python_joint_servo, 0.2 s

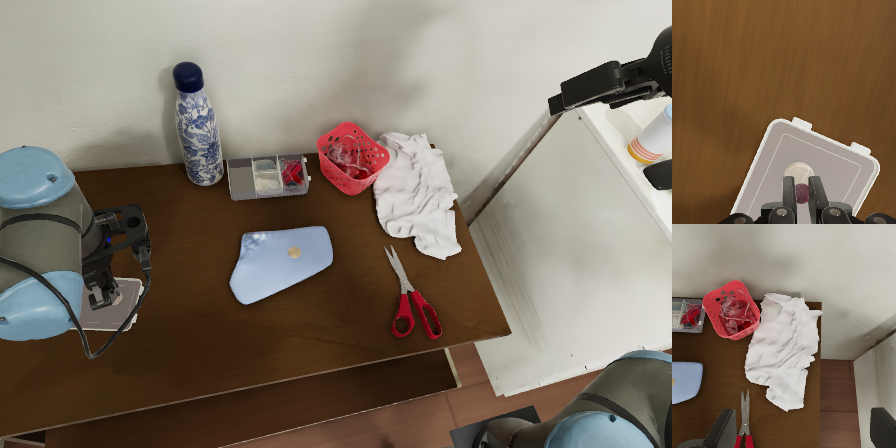R joints -72 -55 -111 -78 83 15, 378 -402 432, 47 1 -88, 2 -100 0, 87. L joints -88 -98 -130 -41 91 82, 426 234 42, 0 0 -100, -99 -16 0, 12. Camera 89 38 749, 47 -26 -84, -26 -96 15
right.servo_j([-1.257, -0.964, -1.931, -1.366, 1.453, 0.263])
right.gripper.move(0.087)
left.servo_j([-1.540, -1.716, -2.269, -0.722, 1.596, 1.438])
left.gripper.move(0.012)

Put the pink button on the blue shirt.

left.servo_j([-1.545, -1.713, -2.263, -0.729, 1.596, 1.434])
left.gripper.move(0.000)
